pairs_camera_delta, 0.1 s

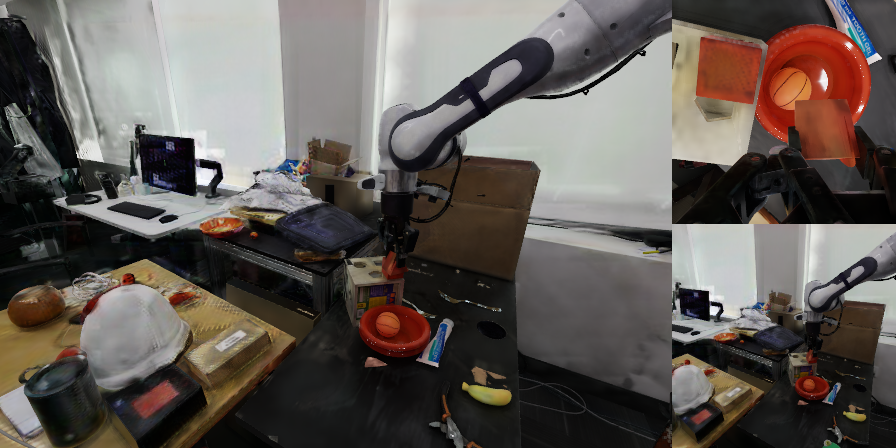R 144 86 704, 4 97 26, 39 22 -89, 41. Camera 564, 1 -93 -36

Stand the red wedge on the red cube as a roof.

position x=+0 y=-19 z=+23 rotation rx=-1.6 ry=+4.9 rz=+1.9 grip=-40
